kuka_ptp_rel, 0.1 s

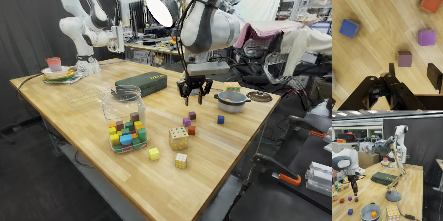R joints 15 27 -10 -133 14 160 21, 513 24 80, 0 0 -100, 49 87 0, 52. Camera 115 524 395, 65 -58 -49, -67 -74 -2

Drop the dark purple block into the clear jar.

PTP_REL {A1 -0.11, A2 0.05, A3 0.10, A4 0.04, A5 -0.11, A6 0.03, A7 0.10}
